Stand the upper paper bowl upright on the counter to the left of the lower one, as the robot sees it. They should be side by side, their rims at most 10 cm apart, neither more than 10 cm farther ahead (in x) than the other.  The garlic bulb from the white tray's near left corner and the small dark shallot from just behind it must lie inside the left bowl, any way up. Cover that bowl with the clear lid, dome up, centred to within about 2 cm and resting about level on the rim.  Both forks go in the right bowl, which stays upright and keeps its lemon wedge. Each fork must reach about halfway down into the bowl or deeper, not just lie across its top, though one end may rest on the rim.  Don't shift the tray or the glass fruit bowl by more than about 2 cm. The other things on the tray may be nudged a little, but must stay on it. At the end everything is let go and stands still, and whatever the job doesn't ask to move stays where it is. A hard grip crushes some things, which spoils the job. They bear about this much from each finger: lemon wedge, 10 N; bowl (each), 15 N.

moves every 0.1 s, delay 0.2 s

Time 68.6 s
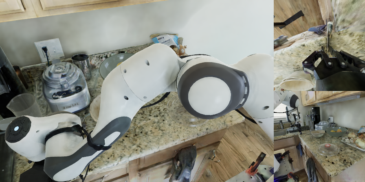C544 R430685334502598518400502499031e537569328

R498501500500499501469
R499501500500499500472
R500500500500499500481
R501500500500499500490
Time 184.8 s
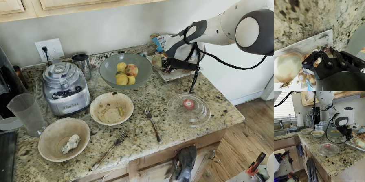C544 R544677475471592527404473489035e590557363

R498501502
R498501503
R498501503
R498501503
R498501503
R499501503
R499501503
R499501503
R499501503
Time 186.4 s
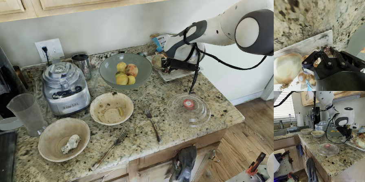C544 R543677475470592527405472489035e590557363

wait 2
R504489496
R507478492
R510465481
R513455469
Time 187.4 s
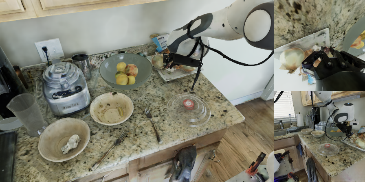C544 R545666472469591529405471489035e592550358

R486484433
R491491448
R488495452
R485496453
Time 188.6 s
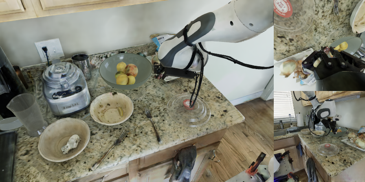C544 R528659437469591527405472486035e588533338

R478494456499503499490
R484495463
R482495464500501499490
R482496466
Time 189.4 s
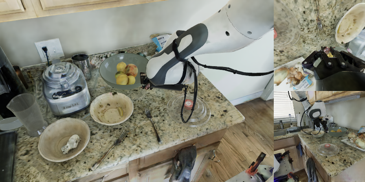C544 R511659418468591526406471486035e583530330

R473496472501498498490
R480497476
R477497476500499498490
R475498477500498499490
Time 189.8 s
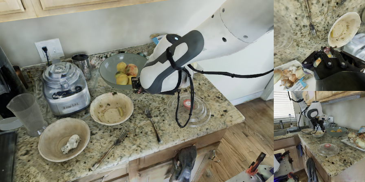C544 R502658410467591525406471482035e580530328

R470498477500498499490
R475498482
R472499483500499499490
R470500483500498498490
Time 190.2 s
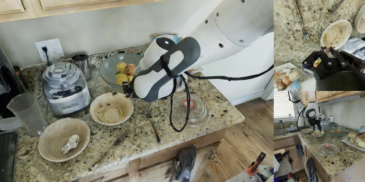C544 R493658403466591524407471478035e577530325

R465502482500497498490
R472503485
R471503485499498498490
R470503484499498498490
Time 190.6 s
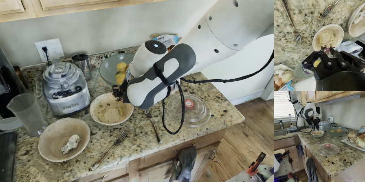C544 R483657397465591523408471474035e574530324

R465503482499498498490
R473503485499499497490
R471504484499499497490
R470504484499498497490
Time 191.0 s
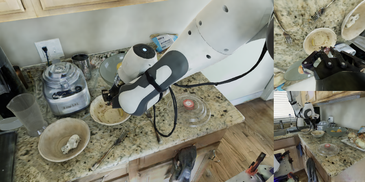C544 R472657391463590522409470471035e569532323

R465503482499498497490
R473503486499498497490
R471503486499498496490
R470504485499498496490
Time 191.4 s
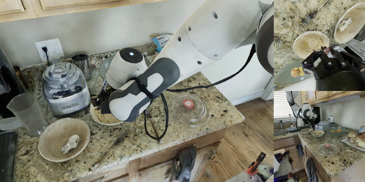C544 R462657384462590520411470467035e565534322

R465503483500498496490
R472503487500499497490
R470504486500499497490
R469504486500499496490
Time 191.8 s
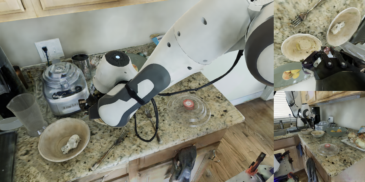C544 R452657378461590518412470463035e560537321

R465503485500498496490
R472503488500499496490
R470503488500499496490
R469503487500498496490
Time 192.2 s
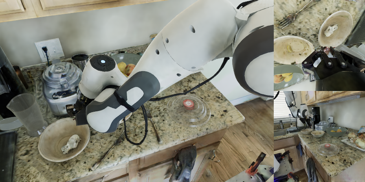C544 R442657372461590517413470460035e556540320

R464503485501498496490
R471503489501499497490
R469507488501498497490
R468511488501498497490
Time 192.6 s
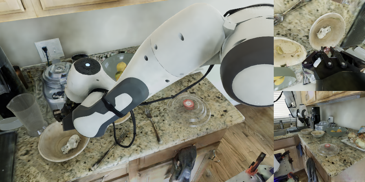C544 R432657366460591514415470457035e551544319

R469512488501498496490
R473522490501499496490
R479532493501500496490
R488538498501501497490
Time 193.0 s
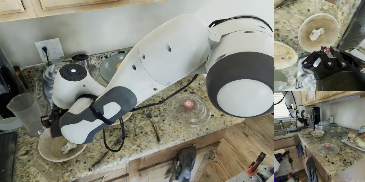C544 R422660360459591513417469453035e546549319

R494539502502502497490
R497533505502502498490
R498521506503502499490
R498515506503502499490
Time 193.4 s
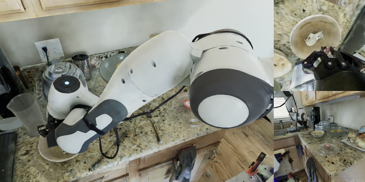C544 R419670358461591511417471453035e540556319

R499512505503502499490
R499511504502502499490
R499510504502502499490
R499510504502502499490
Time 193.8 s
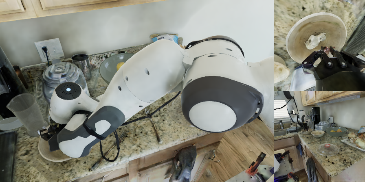C544 R418676358461591512417471453035e538560320

R500509504502502499490
R500510504503502499490
R500509504503502499490
R500506504503502499490
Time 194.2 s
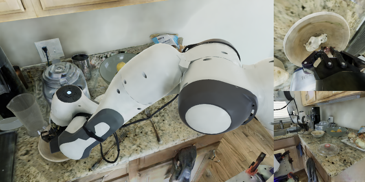C544 R418679358462592511417471453035e537562320

R500503503502502499490
R500501503502502499490
R501501503502502499490
R501501503502502499516
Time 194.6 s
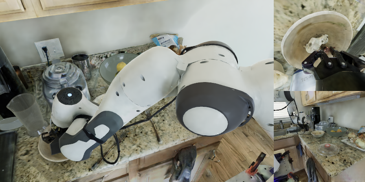C544 R418681358461591512417471453035e536563320

R501501503502502499516
R501501503502501499516
R501500502502501499510
hold
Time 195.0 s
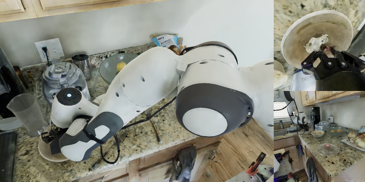C544 R418681359462591513416471454045e536563320

hold
hold
hold
hold
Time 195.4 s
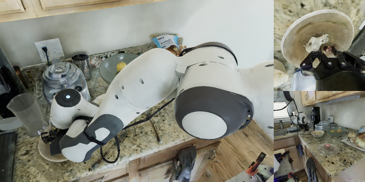C544 R418681359462591515416473454051e536563319

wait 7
R505487498
R509474496
R511453495
R514437494
R522441492498502497500
R530451489498505496500
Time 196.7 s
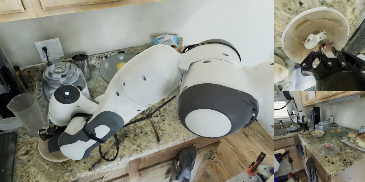C544 R417675360461591515416471454051e538560318

R537469487496512495500
R540483486495518493500
R543493485495523492494
R544496485495525492494
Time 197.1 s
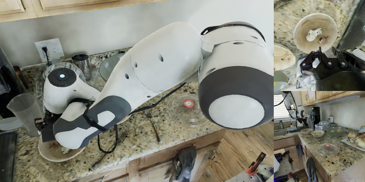C544 R421660359463592517413472460051e543550315

R546497484495526493493
R548497485495526493500
R549497485495526493495
R549497485495526493500
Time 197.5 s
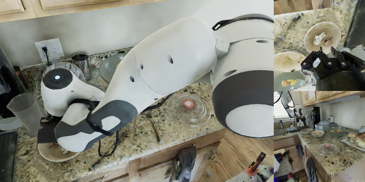C544 R430659357474594520404477484043e546546309

R549497485495526493495
R549497484495526493500
R548497484495526493495
R548497483495526493500
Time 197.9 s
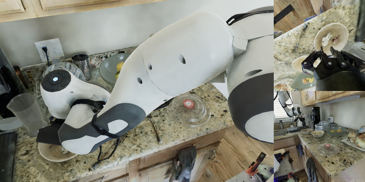C544 R441659355486596522402483511037e549542305

R546498483495526493495
R544500483494526493500
R542503483494524494500
R538504483494521495500
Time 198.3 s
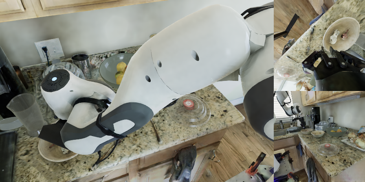C544 R452659353498598521408490537032e552539303

R532505484495516496500
R527505483495511497500
R523505483495508498500
R521505484495507499500
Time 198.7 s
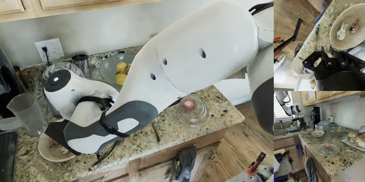C544 R461661352507598519416495555031e553537302

R519505484495506499500
R518504485496505499500
R517504485496504499500
R516503485496504500500
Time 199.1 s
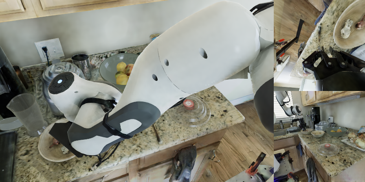C544 R465663351510598518420497560031e554537302

R514502485496503500500
R512501486496503500500
R509499487496502501500
R507499488496501501500
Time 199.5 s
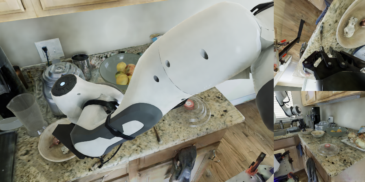C544 R468664351512598517422498562031e554536302

R507498488496501501500
R506499488496501501500
R506498490497500501500
R504498494
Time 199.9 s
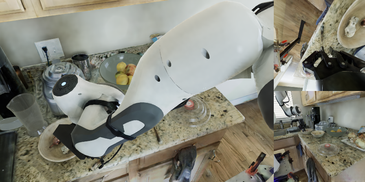C544 R468664350512598516423499563031e555536302

R502499497
hold
hold
R498502502
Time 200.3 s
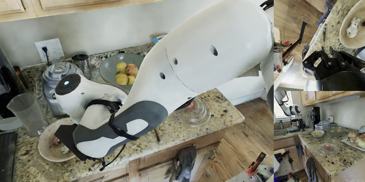C544 R470664347511598514423500564031e556535301

R498502502
R498502502
R498502501
R498502501
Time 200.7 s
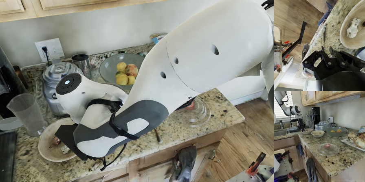C544 R470664347511598513422500563031e557535301

R498502501
R499501501
R499501501
R499502501
R499502501
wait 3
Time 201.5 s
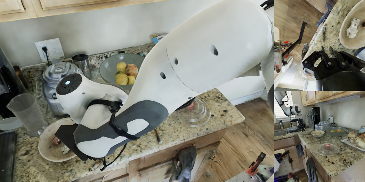C544 R470664347511598514422500563031e556535301

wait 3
R501510502
R502522504
R505533505
R507539506
R507534504
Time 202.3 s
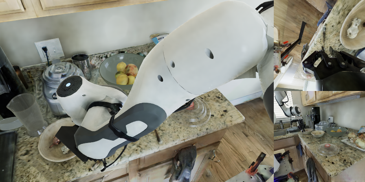C544 R470667348511598514422499563031e555536301

R506528503
R505522501
R504518500
R504515499498499500500
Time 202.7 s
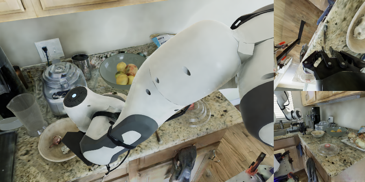C544 R471677350511598515423499563031e550540302

R503511497
R502510497
R502509497
R502510497
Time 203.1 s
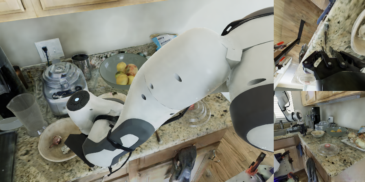C544 R472681351512598515422500563031e548542302

R502511498
R502510497
R501507497
R501504496
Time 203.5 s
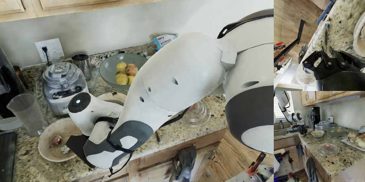C544 R472683351512598515422500563031e547543303

R500502496
R500501496
R500501496
R501501497
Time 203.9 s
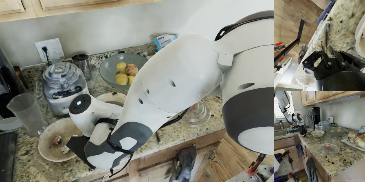C544 R473684351512598515422500563031e546544303

R501500498499500501470
R501499499500500500470
R501499499500500500473
R502499499500500500482
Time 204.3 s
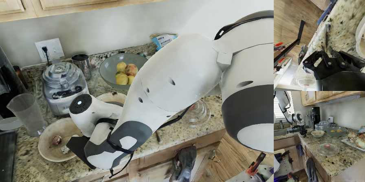C544 R472685351511598514422500563023e546544304

R502499499500500500491
R502499499500500500493
R502499499500500500493
R502499499500500500493
